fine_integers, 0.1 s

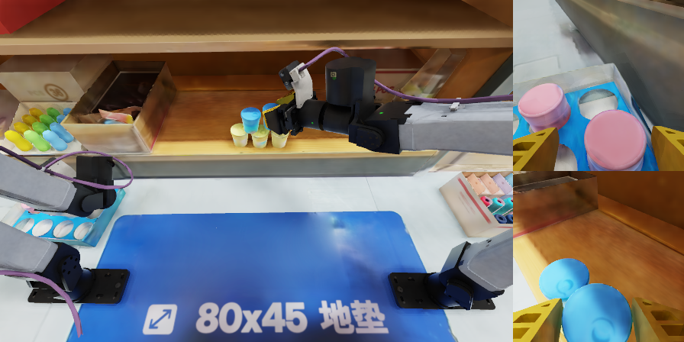R 341 -35 240, 59 74 -31, 78 -62 1, 47. L 229 539 57, 30 91 -28, 94 -33 -7, 66. Camera -82 -3 555, 60 2 -80, 1 -100 -1
34102,-3517,23967,-19777,-9625,-14426,4707,22935,53931,5701,-17005,-11409,-12139,6588

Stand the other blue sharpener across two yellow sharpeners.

33789,-3559,22491,-20030,-9602,-14256,320,23773,54054,6513,-16691,-11972,-12877,6466
